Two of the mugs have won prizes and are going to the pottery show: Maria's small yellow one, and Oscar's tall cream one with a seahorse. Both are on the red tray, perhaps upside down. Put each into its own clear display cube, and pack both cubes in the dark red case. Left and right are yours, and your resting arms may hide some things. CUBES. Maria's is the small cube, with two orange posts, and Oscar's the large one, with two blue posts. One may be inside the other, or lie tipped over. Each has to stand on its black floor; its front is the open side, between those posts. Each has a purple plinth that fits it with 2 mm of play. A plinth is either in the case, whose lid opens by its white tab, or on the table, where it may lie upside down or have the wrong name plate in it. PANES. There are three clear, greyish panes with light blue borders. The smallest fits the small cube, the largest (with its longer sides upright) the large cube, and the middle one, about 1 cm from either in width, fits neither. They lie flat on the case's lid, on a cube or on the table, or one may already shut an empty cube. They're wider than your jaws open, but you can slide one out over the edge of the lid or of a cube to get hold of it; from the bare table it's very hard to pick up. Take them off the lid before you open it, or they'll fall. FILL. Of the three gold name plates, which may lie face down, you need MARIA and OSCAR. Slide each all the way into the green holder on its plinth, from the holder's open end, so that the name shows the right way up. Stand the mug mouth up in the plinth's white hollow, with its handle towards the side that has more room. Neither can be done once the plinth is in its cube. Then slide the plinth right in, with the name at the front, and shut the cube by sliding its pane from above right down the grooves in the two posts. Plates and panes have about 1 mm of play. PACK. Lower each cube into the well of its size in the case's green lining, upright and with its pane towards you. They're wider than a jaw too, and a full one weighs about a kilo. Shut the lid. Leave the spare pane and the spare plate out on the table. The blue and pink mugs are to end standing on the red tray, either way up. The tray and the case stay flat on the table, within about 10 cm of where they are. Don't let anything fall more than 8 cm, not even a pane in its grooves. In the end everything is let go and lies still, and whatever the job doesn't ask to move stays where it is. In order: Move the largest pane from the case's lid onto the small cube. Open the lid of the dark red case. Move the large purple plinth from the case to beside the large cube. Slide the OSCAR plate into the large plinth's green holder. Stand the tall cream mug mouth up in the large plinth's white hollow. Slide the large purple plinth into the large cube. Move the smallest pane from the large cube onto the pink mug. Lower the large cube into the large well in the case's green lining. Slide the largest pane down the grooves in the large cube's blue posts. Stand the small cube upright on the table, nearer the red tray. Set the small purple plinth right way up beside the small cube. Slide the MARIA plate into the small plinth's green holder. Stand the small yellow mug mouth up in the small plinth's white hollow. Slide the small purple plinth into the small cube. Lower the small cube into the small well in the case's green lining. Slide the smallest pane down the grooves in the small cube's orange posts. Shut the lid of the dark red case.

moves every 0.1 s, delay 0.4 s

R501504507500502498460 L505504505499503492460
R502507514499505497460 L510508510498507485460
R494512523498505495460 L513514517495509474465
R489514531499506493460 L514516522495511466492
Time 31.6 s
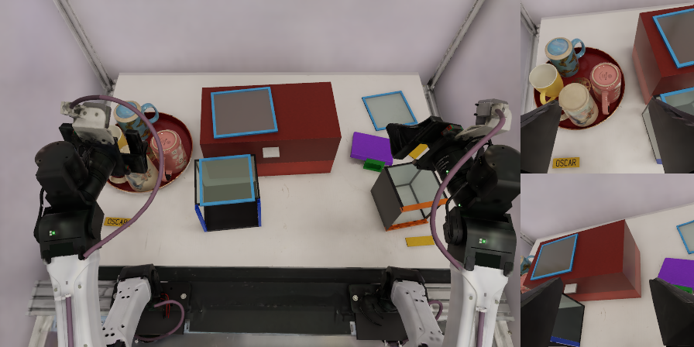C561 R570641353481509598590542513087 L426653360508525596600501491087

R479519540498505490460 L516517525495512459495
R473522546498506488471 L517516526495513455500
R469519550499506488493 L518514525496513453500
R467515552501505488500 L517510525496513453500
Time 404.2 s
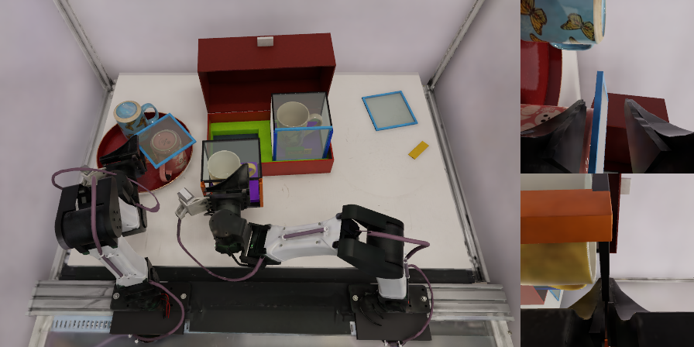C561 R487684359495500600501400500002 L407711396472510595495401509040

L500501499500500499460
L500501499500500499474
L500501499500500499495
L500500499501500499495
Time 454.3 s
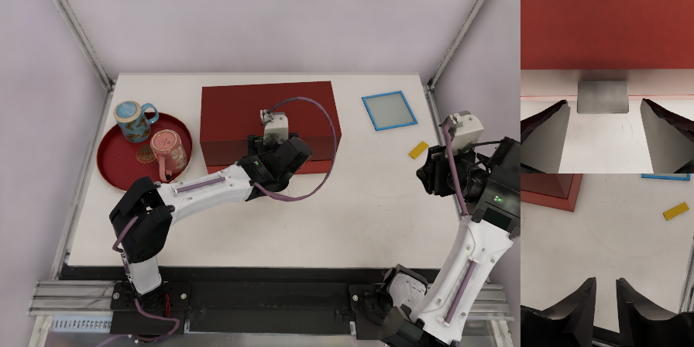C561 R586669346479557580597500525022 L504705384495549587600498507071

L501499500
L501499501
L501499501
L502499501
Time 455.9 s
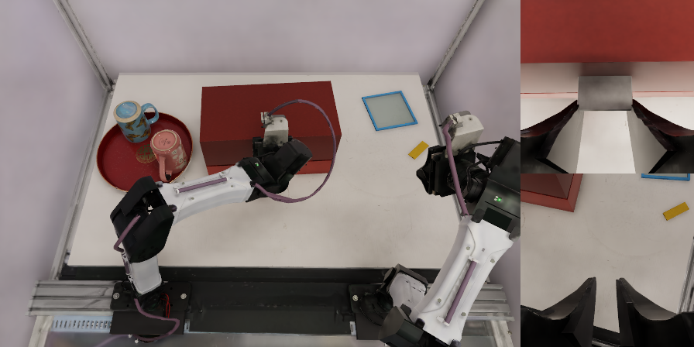C561 R586669346479557580597500525022 L504706383495550586600499507044

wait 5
L499514495497502504490
L499527491494503507490
L499531489493503508490
L499540486491505510490
L499545483489506512490
L499544483488507511490
L498547482487508512490
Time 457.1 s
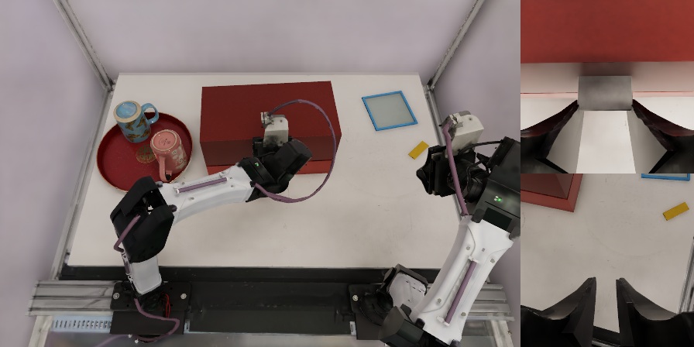C561 R586669346479557580597500525022 L504706383495550586600499507044

L498551480486509513490
L498554479485509514490
L497556478484509515490
L497558477484510515490
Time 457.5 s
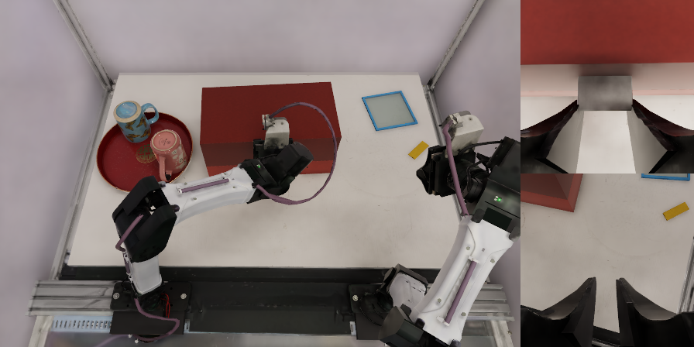C561 R586669346479557580597500525022 L504708382494550586600500507044

L499554480484509513490
L500549482484509510490
L500550481484509510490
L500550481484509510490
L501550481484509510490
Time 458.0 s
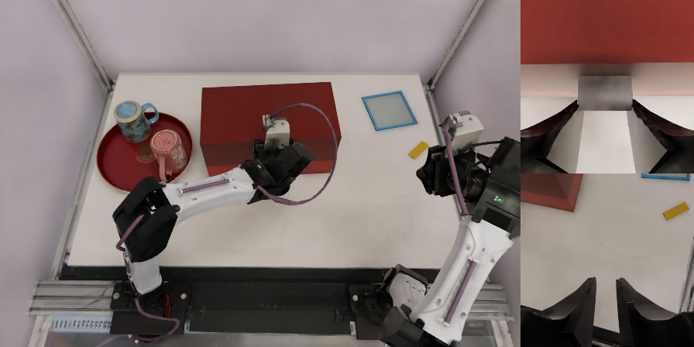C561 R586669346479557580597500525022 L504708383493549587600501507044

L500550481484509510490
L500550481484509510490
L500550481484509510490
L500550481484509510490
L500550481484509510490
L500522493492504503529
L500495505499499495529
L499484508502498493527
L498468512507495490500
L499470510506496490500
L499471509506496491500
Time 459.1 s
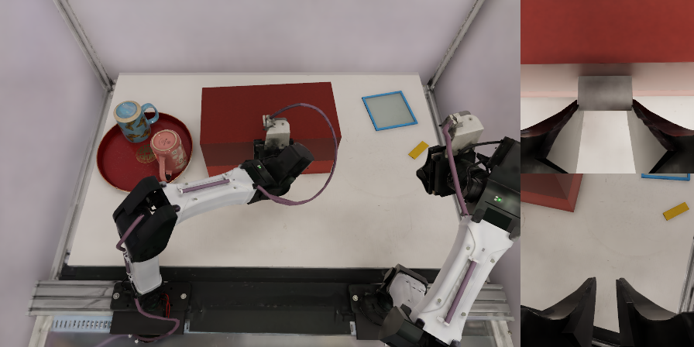C561 R586669346479557580597500525022 L504709382494551586600502506069

L499470500505497493500
L499470491504497495500
L500461481504498494500
L500453475504498492500
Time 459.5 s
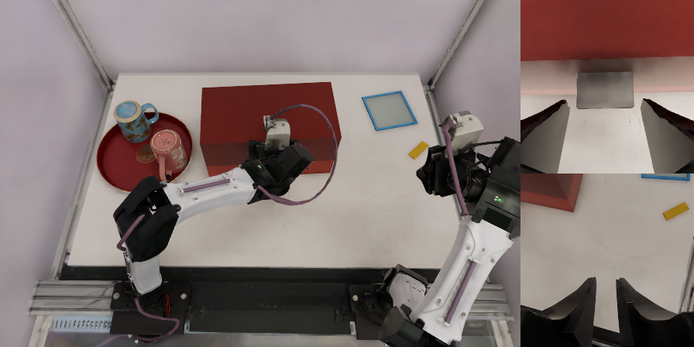C561 R586669346479557580597500525022 L504709382494551586600502506072

L485453471502501492500
L465457473500504494500
L443464476499505496500
L432475477497507498500
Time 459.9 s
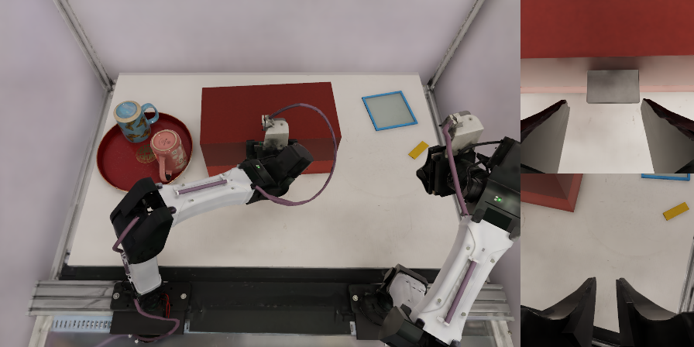C561 R586669346479557580597500525022 L502705380492550586600503507072

L430483479495509501500
L433487479494511502500
L437489477494513503500
L439491475493514503500
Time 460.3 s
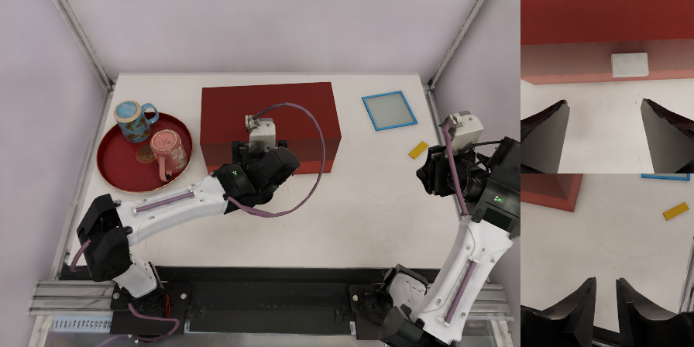C561 R586669346479557580597500525022 L493692371498548588600498503072

L441491475493515503500
L444492474493516503500
L449489475494517502500
L455485476496518502500
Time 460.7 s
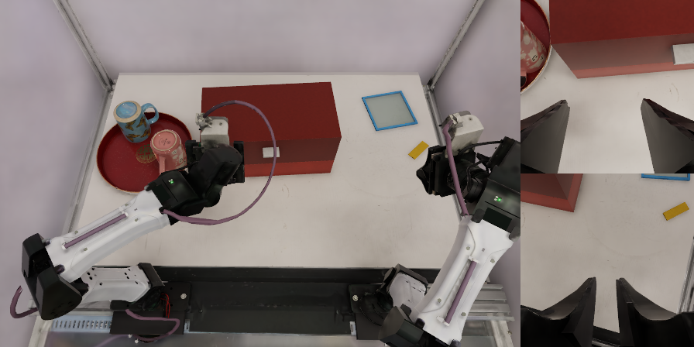C561 R586669346479557580597500525022 L470684365503550587600497498072

L464486479496518501500
L472483482497519501500
L481482485498519499500
L485483488499519499500
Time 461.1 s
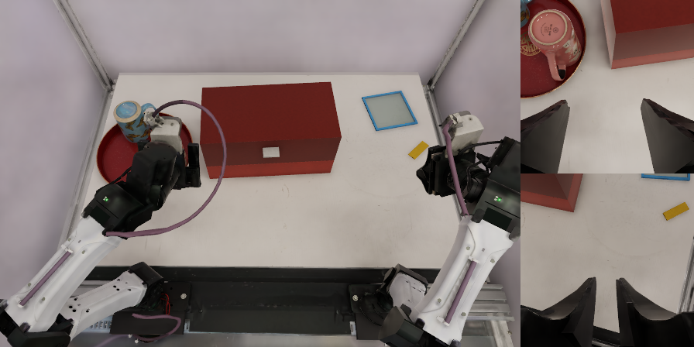C561 R586669346479557580597500525022 L448678360507551586600498493072

L487484488499519498500
L487483490500518498500
L488482492501517498500
L490482493502516498500
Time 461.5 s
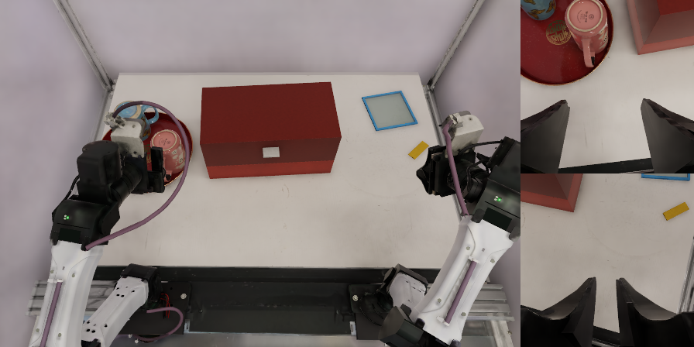C561 R586669346479557580597500525022 L432674355508555583599501490072

L494487496502515498500
L496491499502512498500
L504493500503511498500
L509492501503510497500
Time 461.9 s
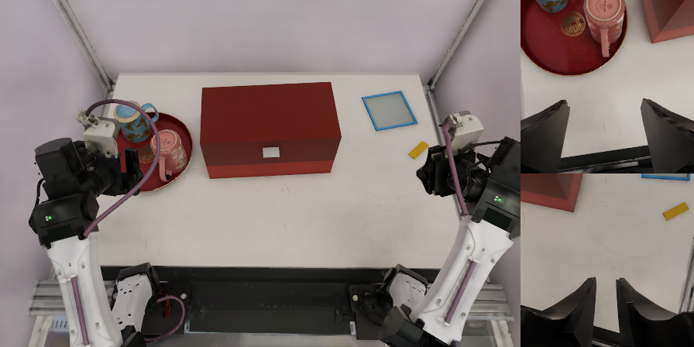C561 R586669346479557580597500525022 L420671352511558580599501485072

L511489501505508497500
L510488502505506497500
L509487502505505497500
L508488502505504497500
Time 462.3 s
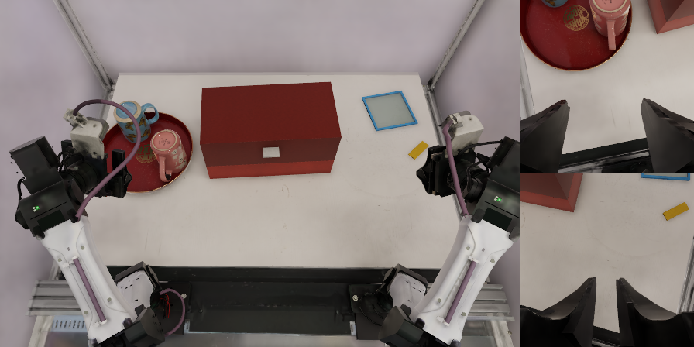C561 R586669346479557580597500525022 L416672351514561578598501481072

L507489502505504497500
L506493502503503498500
L504496502502502498500
L502497501
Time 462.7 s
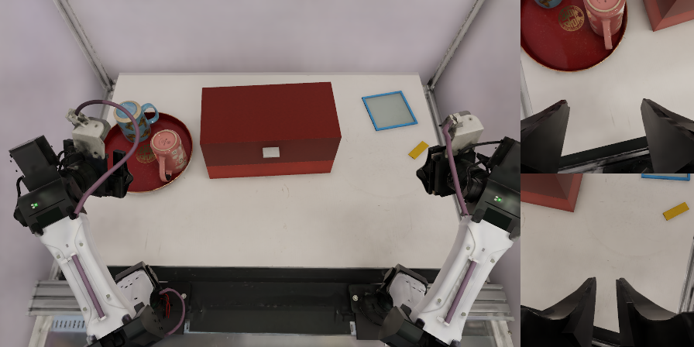C561 R586669346479557580597500525022 L417671351518560578597501477072

L501499501
hold
hold
hold
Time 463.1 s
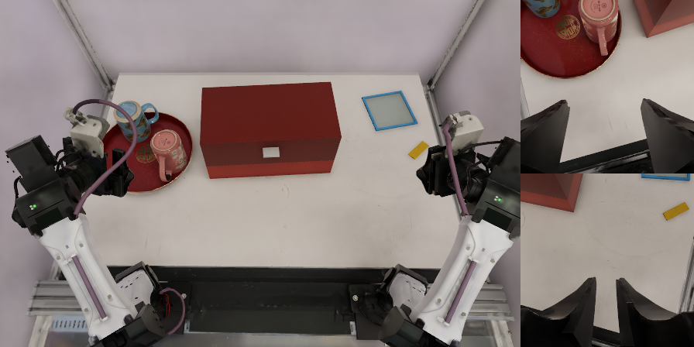C561 R586669346479557580597500525022 L418669352521558579597499475072

hold
hold
hold
hold
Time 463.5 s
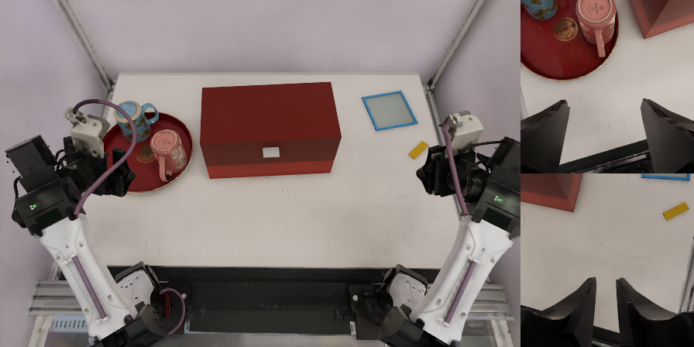C561 R586669346479557580597500525022 L419669352522557579597499474072

hold
hold
hold
hold
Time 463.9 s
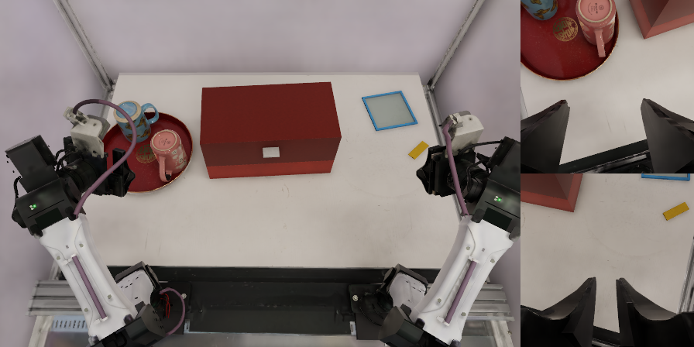C561 R586669346479557580597500525022 L419669352522557579597499474072

hold
hold
hold
hold
